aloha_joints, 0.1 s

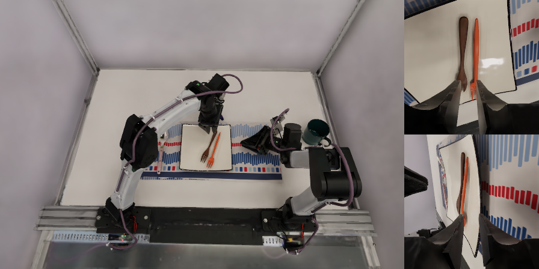R joints 1 90 23 32 -50 50, 294 -157 63, 53 75 -38, -3 -44 -90, 19. L joints -43 125 115 -59 2 -26, 328 -21 105, 14 -22 -97, -29 -94 17, 18. Camera -168 5 942, 49 1 -87, 2 -100 0
[-0.749, 2.181, 2.002, -1.023, 0.040, -0.454, 0.22, 0.015, 1.567, 0.406, 0.550, -0.867, 0.870, 0.22]

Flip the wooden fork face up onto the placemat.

[-0.803, 2.379, 2.330, -1.338, -0.068, -0.405, 0.23, 0.015, 1.567, 0.406, 0.550, -0.867, 0.870, 0.22]
